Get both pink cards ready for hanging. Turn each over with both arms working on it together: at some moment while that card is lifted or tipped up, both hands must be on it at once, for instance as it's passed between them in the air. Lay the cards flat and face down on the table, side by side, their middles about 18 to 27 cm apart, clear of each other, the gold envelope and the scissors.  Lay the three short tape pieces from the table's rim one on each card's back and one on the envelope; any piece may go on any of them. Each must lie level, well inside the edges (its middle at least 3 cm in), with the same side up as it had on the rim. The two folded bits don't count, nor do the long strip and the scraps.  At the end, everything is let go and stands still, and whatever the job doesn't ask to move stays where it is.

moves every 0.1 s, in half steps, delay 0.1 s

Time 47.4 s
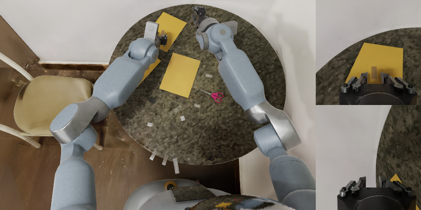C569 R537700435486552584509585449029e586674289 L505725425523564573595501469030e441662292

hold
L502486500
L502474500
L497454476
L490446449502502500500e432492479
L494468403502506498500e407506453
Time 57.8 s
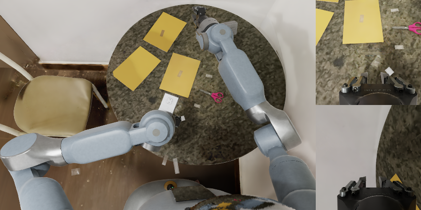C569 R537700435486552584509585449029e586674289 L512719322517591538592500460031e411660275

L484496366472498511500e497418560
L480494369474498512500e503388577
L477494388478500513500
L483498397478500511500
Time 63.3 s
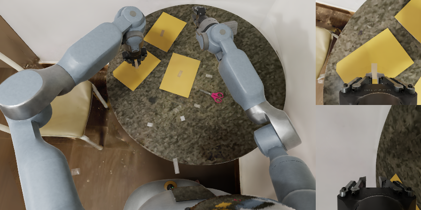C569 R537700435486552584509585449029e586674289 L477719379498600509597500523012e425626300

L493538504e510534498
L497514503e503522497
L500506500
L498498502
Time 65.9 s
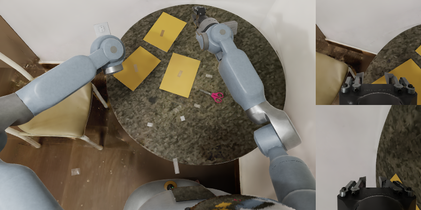C569 R537700435486552584509585449029e586674289 L452704380485584552596501527049e400624281

L529496376
L530494417
L514498445
L504502474
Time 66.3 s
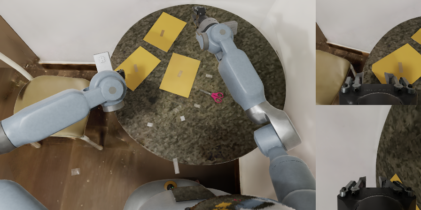C569 R537700435486552584509585449029e586674289 L455702360486581556597500524049e391626270

L500506490
L497506497
L497506497
L497506497
L497506497
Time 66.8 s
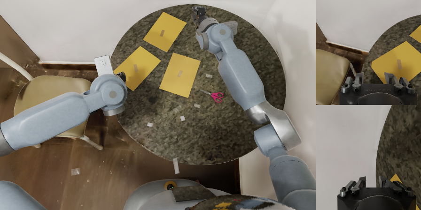C569 R537700435486552584509585449029e586674289 L456702358486581556597500524049e391626269

L498504498
hold
hold
hold
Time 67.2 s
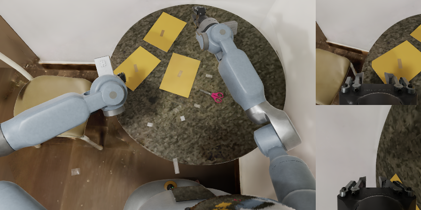C569 R537700435486552584509585449029e586674289 L456703358486582556597500524049e391626269

hold
hold
hold
hold
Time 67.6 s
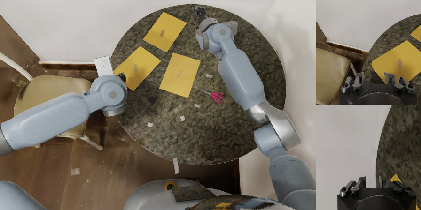C569 R537700435486552584509585449029e586674289 L456703358486582556597500524049e391626269

hold
hold
hold
hold
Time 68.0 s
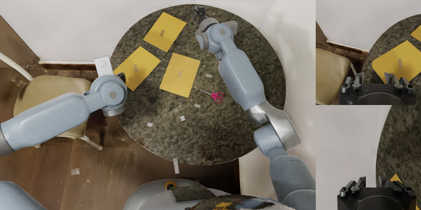C569 R537700435486552584509585449029e586674289 L456703358486582556597500524049e391626269

hold
hold
hold
hold
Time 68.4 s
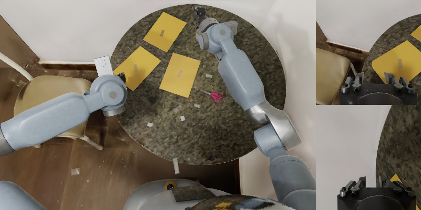C569 R537700435486552584509585449029e586674289 L456703358486582556597500524049e391626269

done
